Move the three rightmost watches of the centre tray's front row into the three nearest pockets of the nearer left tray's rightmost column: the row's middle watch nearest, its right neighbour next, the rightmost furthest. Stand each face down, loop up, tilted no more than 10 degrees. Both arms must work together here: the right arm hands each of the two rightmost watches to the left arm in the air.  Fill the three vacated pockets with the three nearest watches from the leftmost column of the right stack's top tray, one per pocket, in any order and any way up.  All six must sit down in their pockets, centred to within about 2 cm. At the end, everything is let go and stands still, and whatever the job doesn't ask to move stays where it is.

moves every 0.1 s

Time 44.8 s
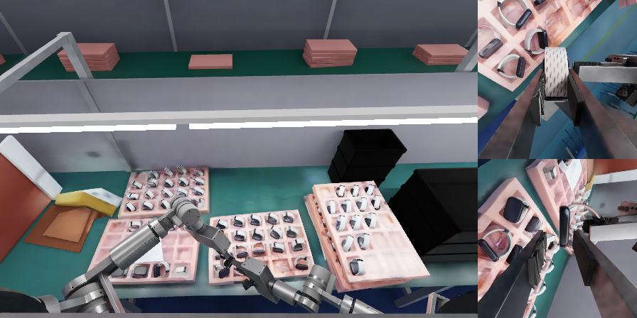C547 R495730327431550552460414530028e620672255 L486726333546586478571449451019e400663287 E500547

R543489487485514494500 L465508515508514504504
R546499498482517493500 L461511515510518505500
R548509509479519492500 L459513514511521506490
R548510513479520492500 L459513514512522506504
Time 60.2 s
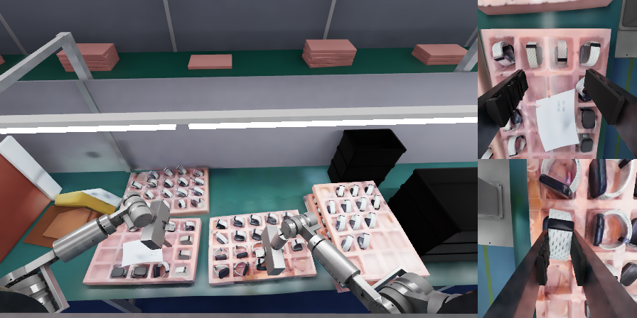C547 R523755337479598498491500600019e590663278 L426735355521598501501500400059e358661293 E500547

R501518500500500500504
R500513500
R500508500500500500506
R500504500
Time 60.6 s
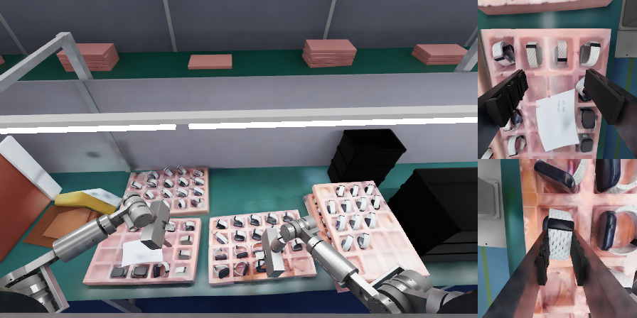C547 R524761337479598498491500600019e590663279 L426735355521598501501500400059e358661293 E500547

R500502500500500500514
R500500500500500500510
hold
hold
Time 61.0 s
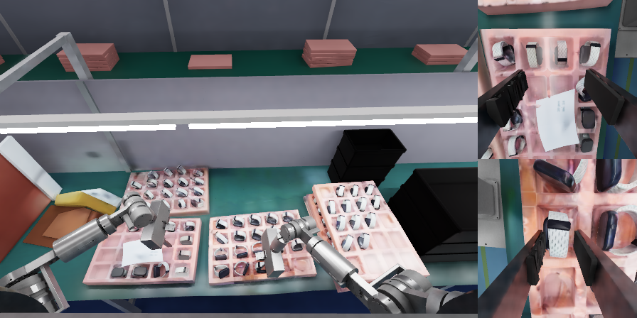C547 R524762337479598499491500600029e590663279 L426735355521598501501500400059e358661293 E500547

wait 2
R500492500
R500485500
R502473501500499499513
R503462501500497499513
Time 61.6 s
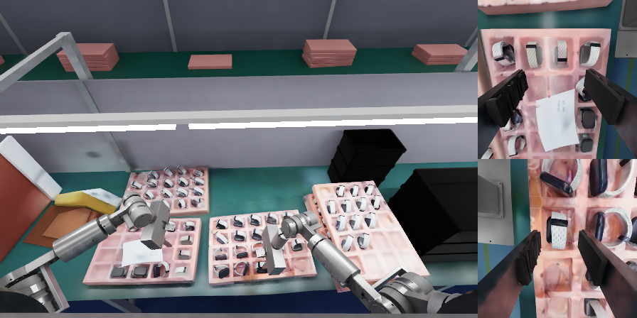C547 R524752337480598498490500599041e591664278 L426735355521598501501500400059e358661293 E500547

R520460505501492498500
R538460508502488497500
R549468511503488497500
R556474512502488497500
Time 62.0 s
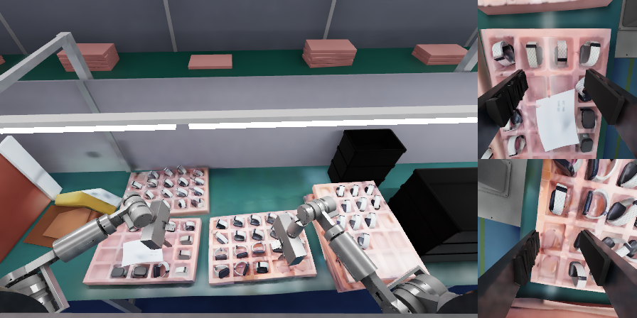C547 R541736341484599497472499596042e601666278 L426735355521598501501500400059e358661293 E500547

R556477511502488497500
R556477512502488496500
R557476512502487496500
R557475513502487497500
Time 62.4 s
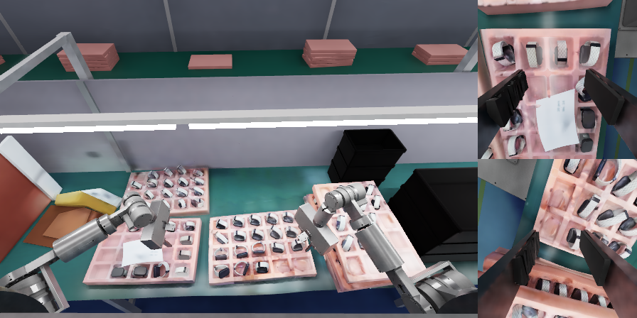C547 R566725345490599496453498588042e617668283 L426735355521598501501500400059e358661293 E500547

R557477512502488496500
R558478512503488496500
R560485511502488497500
R562491509502488496500
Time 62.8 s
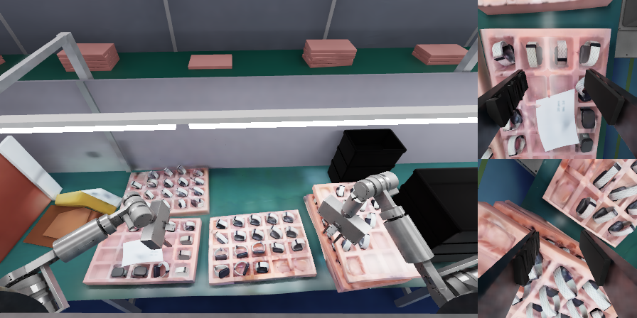C547 R592717349496600498437499577042e635666286 L426735355521598501501500400059e358661293 E500547

R558499506502489496500
R555505504501489497500e547490496
R540505501501493498500e535492496
R528504501501497498500
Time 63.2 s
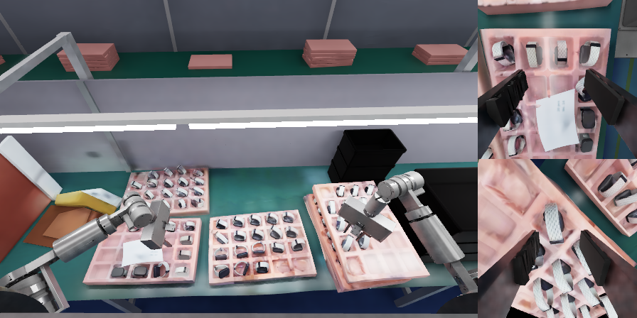C547 R611718351499600500427500568042e652663285 L426735355521598501501500400059e358661293 E500547

R512502500
R503500500
hold
hold
R498507499500493500500
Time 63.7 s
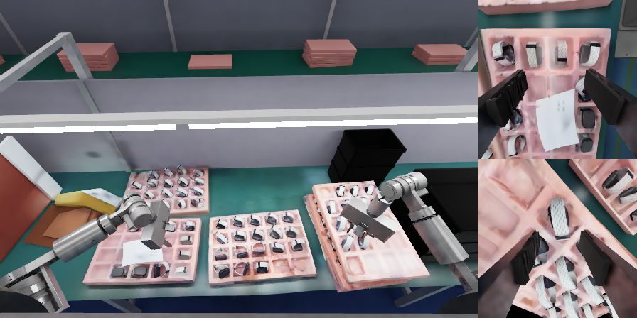C547 R613719351500600500425500566042e653662284 L426735355521598501501500400059e358661293 E500547

R496515498500487500500
R497518497499489500500
R498520498499492500500
R499516499500496500500
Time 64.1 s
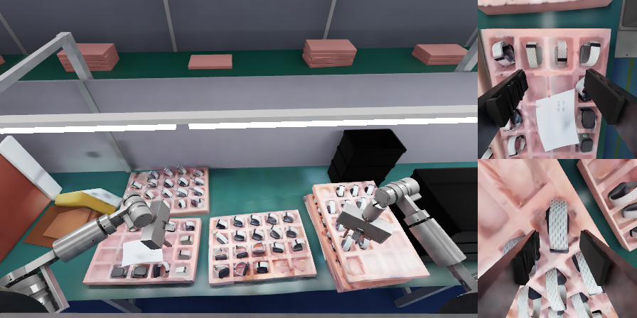C547 R612727350500600500416500554042e654662283 L426735355521598501501500400059e358661293 E500547

R500512499
R500506499500500500470
R500501499500500500470
R500500500500500500490
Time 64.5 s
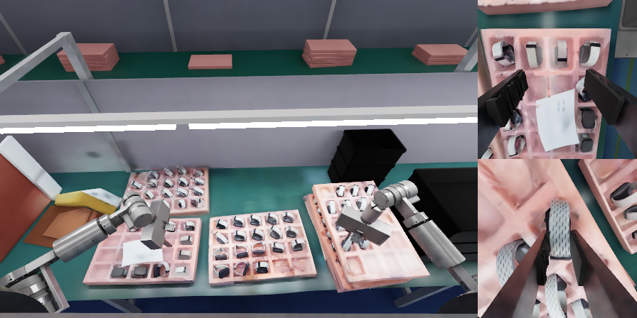C547 R612729350500600500416500554020e654663283 L426735355521598501501500400059e358661293 E500547

R500500500500500500493
R500500500500500500493
R500500500500500500493
R500492500
R500485500
R499475501500503500490
